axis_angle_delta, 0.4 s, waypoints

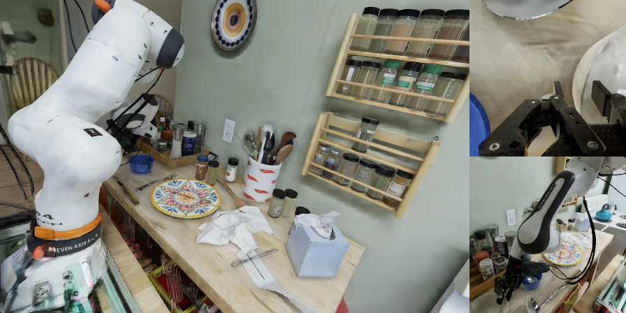R 309 550 43, -11 54 -84, -17 82 55, 38. Camera -77 -514 521, 69 62 -37, 71 -68 18

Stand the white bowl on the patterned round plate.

position: 0.4 0.0 0.0; rotation: -0.76 -0.02 -0.65 0.9; gripper: 0.0
